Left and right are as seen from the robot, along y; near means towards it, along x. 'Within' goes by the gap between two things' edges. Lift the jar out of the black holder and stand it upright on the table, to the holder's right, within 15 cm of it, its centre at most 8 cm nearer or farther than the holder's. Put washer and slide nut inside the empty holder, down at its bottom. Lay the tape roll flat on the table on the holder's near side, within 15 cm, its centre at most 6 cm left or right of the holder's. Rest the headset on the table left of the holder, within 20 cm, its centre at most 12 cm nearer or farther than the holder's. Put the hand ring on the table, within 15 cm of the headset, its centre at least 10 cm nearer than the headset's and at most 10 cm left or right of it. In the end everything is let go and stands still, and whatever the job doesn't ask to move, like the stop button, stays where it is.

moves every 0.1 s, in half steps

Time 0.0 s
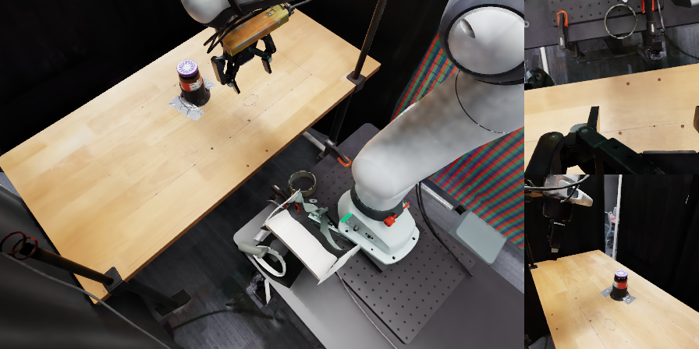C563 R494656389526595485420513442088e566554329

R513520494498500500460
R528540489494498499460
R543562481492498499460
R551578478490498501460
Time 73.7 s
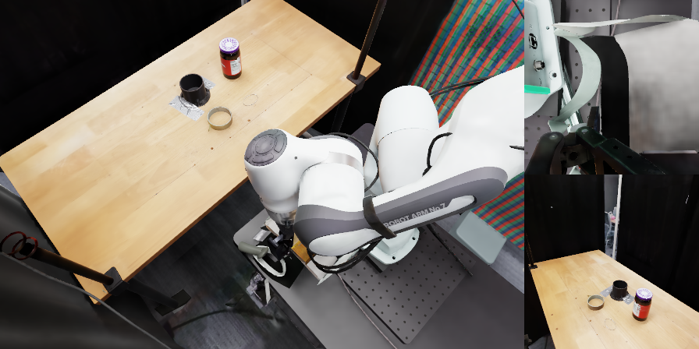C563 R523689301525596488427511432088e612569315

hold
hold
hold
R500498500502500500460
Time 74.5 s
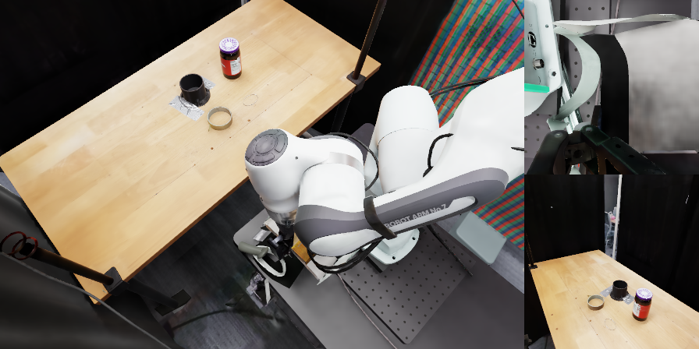C563 R523689301525596488428510432082e612570315

R502500500500500500460
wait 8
R502476500
R502452500
R502422500
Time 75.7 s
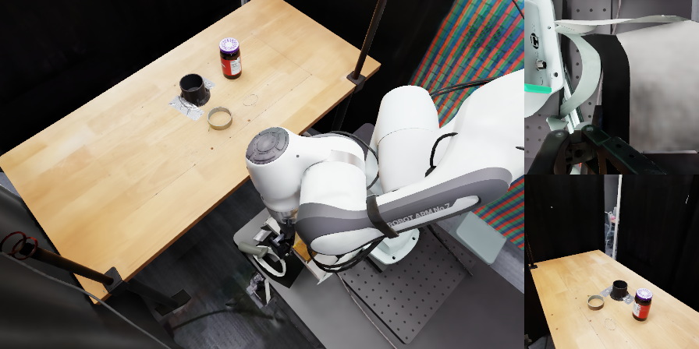C563 R523687301525596488428511432081e614571315

R498400500
R492382497
R490376497
R488376502e533534482
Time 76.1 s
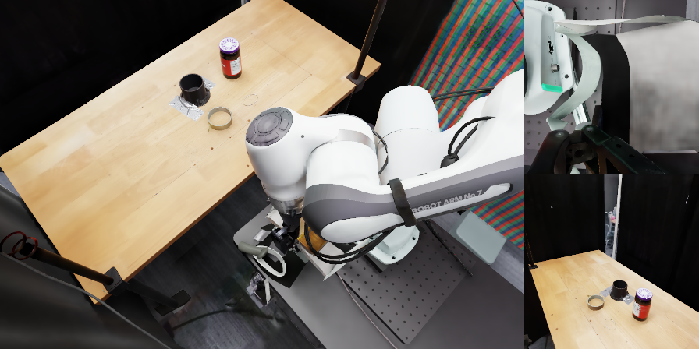C563 R524674301525596488429510431081e621577315

R483378508e517522478
R468390532502514498490
R451400550502524496490
R439424567501530494490
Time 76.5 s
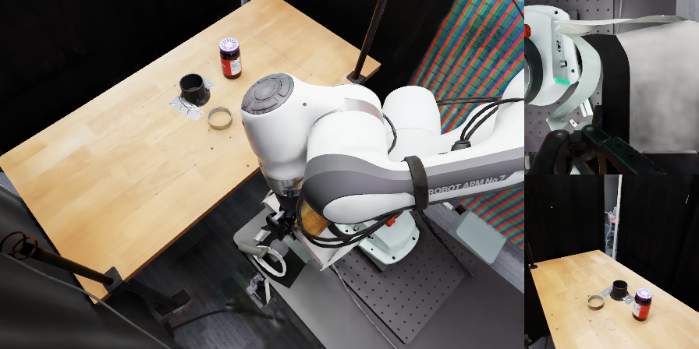C563 R521662305523597488425509434081e623579311

R432446576499532492490
R428462577499532490490
R440472561499524490490
R432478560499524492490
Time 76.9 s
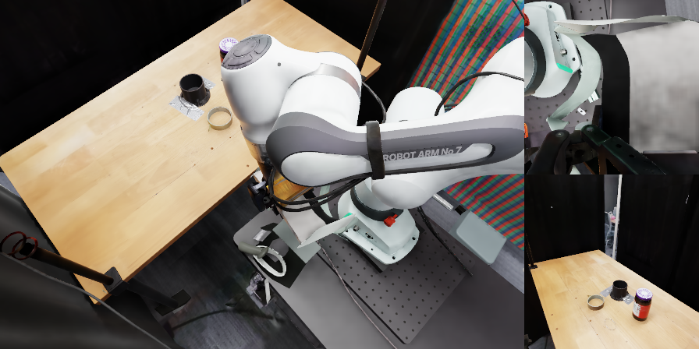C563 R514659315523596484417511445081e614574306

R425480563499524494490
R416482572499528494490
R428482561499524494490
R423486563499524494490
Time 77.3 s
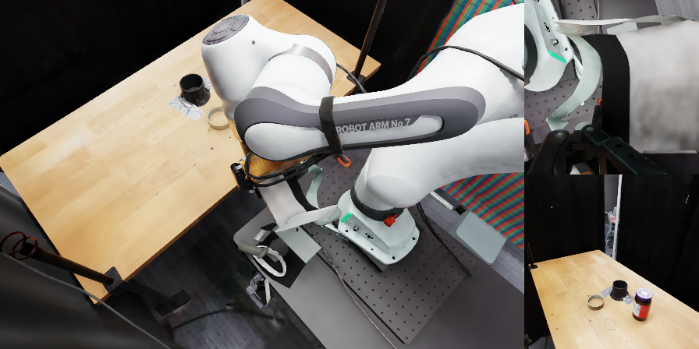C563 R506659323522596481412512455081e603567306

R419490566499526494490
R412492573499530494490
R425492563499524494490
R421494565499526494490
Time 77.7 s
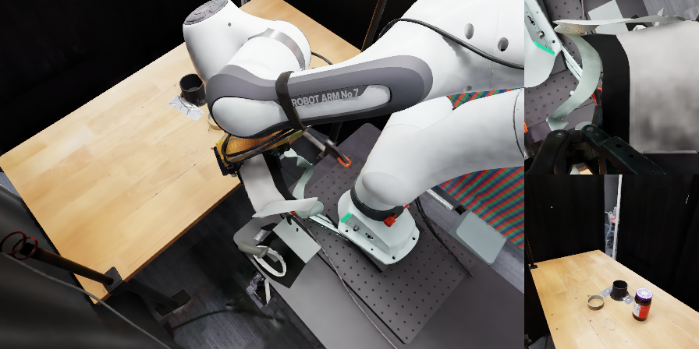C563 R497660330521595478407513465081e592562309

R417498566499528494490
R408502573499530494490
R421500563499524494490
R419504564499524494490
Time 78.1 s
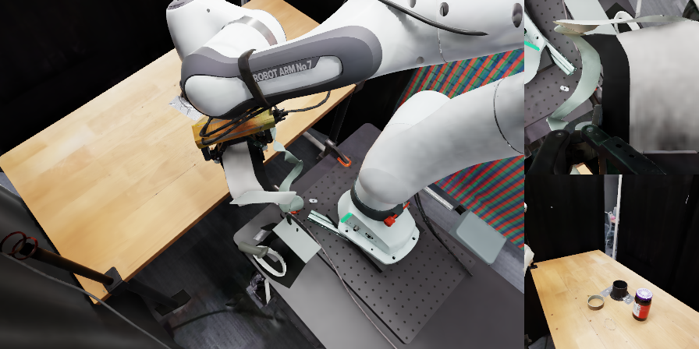C563 R489662337520595475404514476081e582558313

R415506568499526494490
R408508573501530494490
R423504563501524494490
R421508566499524494490
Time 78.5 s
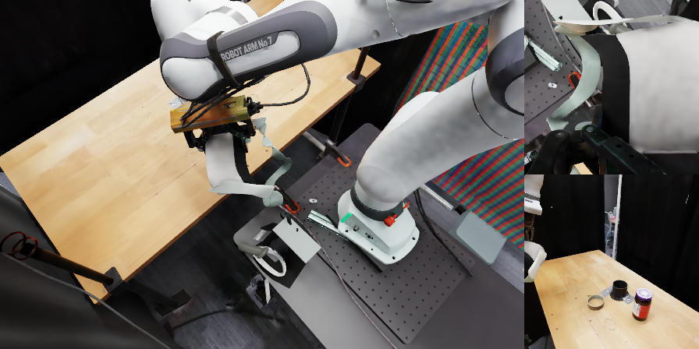C563 R479664344518594472402515488081e570555322

R416510570499526494490
R407512577501530494490
R423510567501524494490
R421512568501524494490
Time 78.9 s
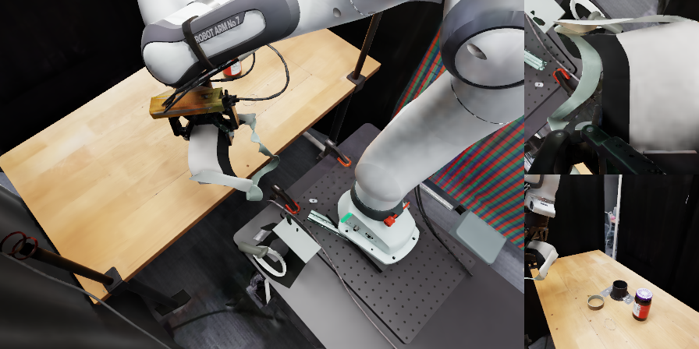C563 R470666352516594470401517499081e560555330

R416514570501526494490
R409516577501530494490
R425512567499524494490
R422516571499526494490
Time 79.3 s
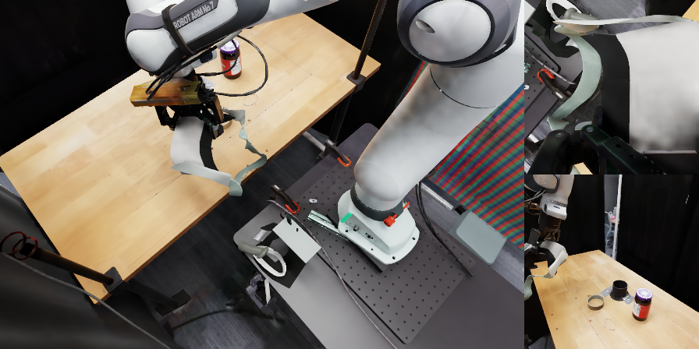C563 R461668358514594468402519510081e552556338

R420518574499528494490
R411520581501530494490
R427516569501524496490
R424518571501526496490
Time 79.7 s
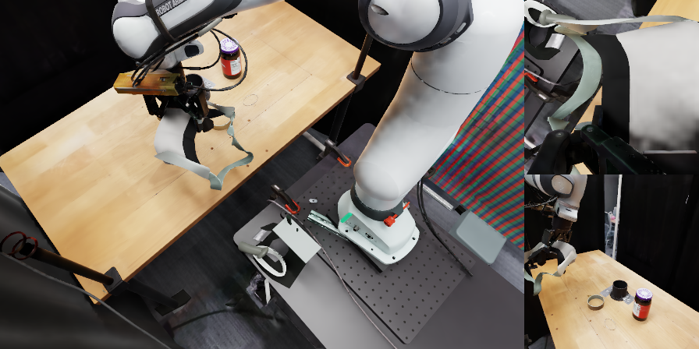C563 R452670365512593466404520520081e545559345

R422520575501528494490
R415522582501530494490
R428520571501524494490
R424522573501526494490
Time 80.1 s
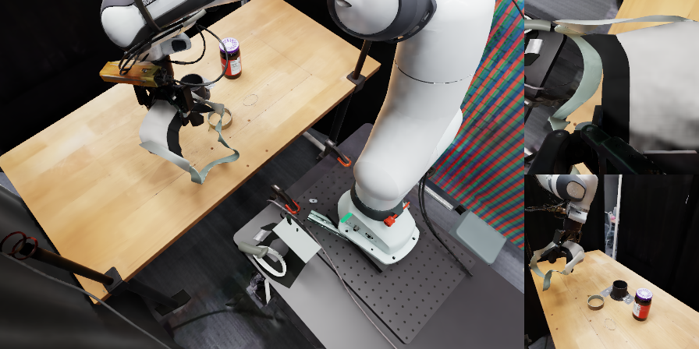C563 R442673373509593464408521532081e537563353

R422524575501528494490
R415526578501530494490
R431522568501524494490
R429526569501524492490
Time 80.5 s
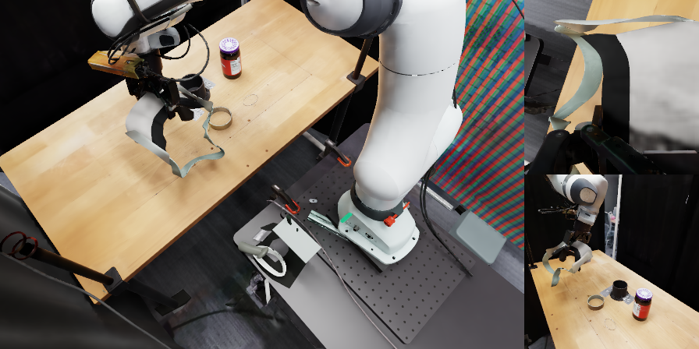C563 R432675381505593463412522543081e531569360

R424528571503526492490
R418528574501530490490
R433524564501524492490
R435530566501526490490
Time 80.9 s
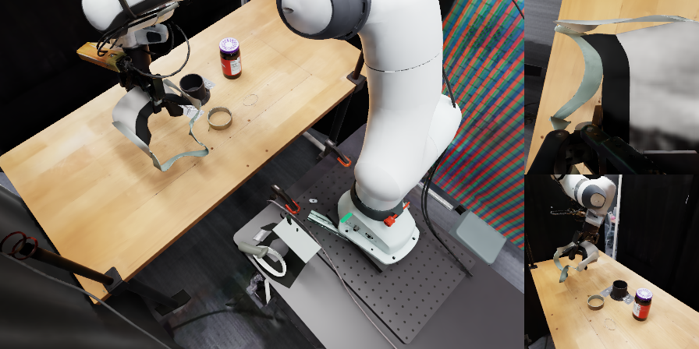C563 R422678388501593462418523553081e524575365

R435534568501528490490
R428538575502532488490
R442532563501526490490
R442542563499526490490
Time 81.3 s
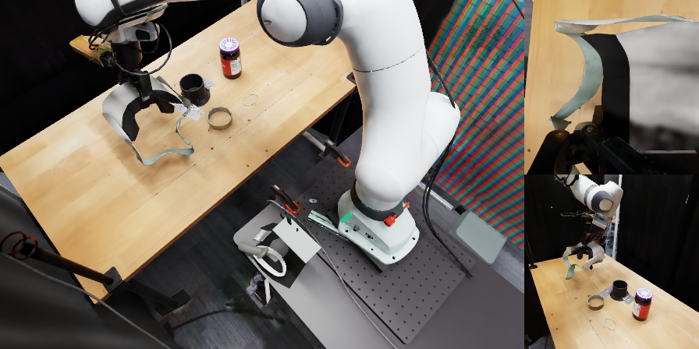C563 R413681395498592462426524563081e518583370

R442550563499526490490
R448548560501524490490
R450564558501518492490
R452576556501510492490
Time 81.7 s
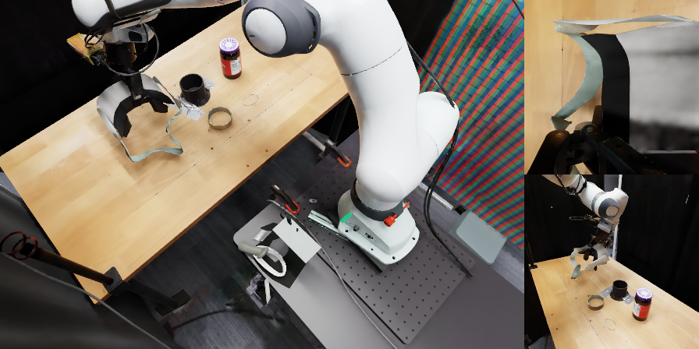C563 R406687401496592462432525569081e512592373

R462570548501506492490
R470584545503506492490
R479594540503506492490
R486584534503504492490
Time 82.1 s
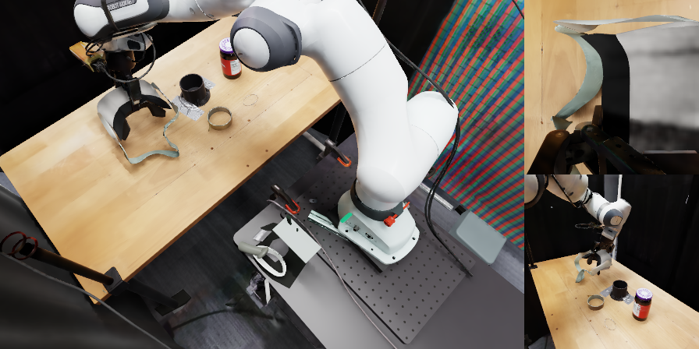C563 R402696404496592461433526569081e508602376

R490582533503504492490
R490576531505504495490
R494562530505502495490
R497558526507502495490
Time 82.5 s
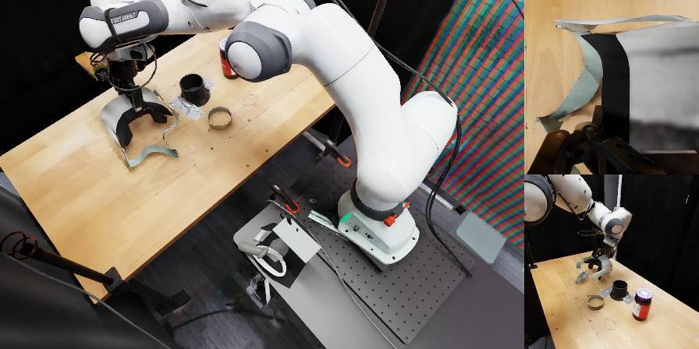C563 R400706406496592460434528570081e505610377

R499552524507502495490
R501550522506502497490
R501540522506502497490
R503538523506502497490
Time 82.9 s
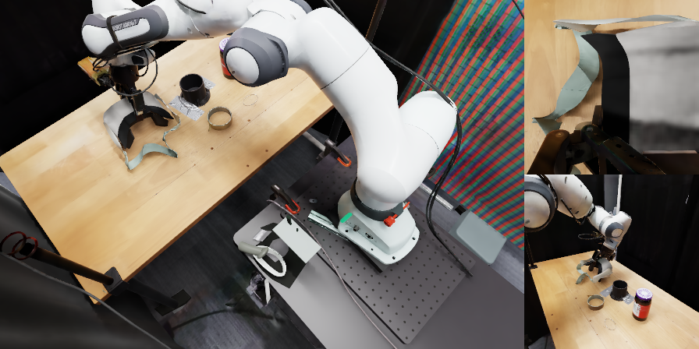C563 R400711406497592460434528570081e504614378

R503536523506502497490
R503538523506502497490
R503540521506500497490
R503542521506500497490
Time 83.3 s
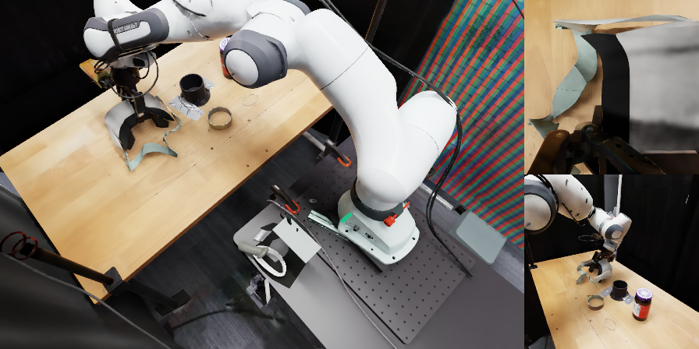C563 R400713406496592460435528570081e503615378

R503538521506500497490
R503532521506500497490
R505526521506500497490
R505524523506500497490
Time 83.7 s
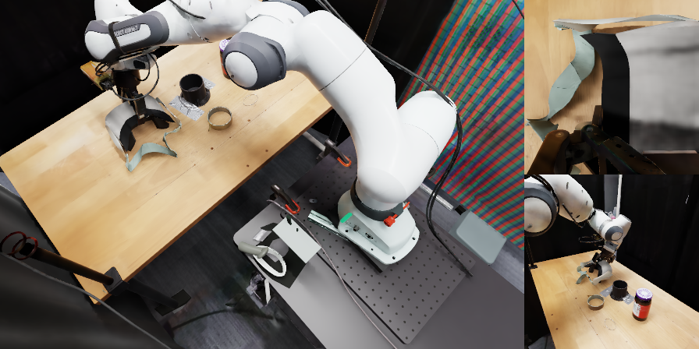C563 R400714406497592460434528570081e503616378

R505522521506500497490
R505522521506500497490
R504522517
R503518510
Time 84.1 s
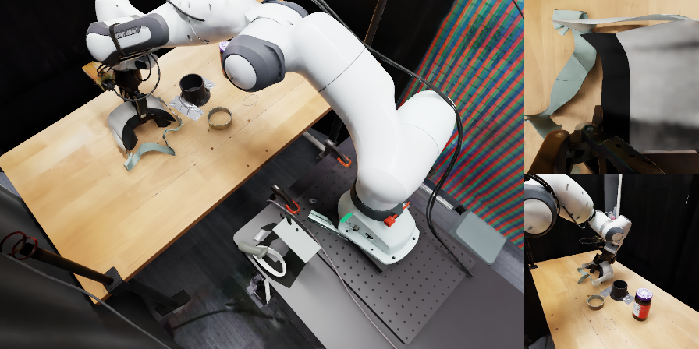C563 R401716408498593462435527571081e503617378

R499510506
hold
R498496502
R500492500
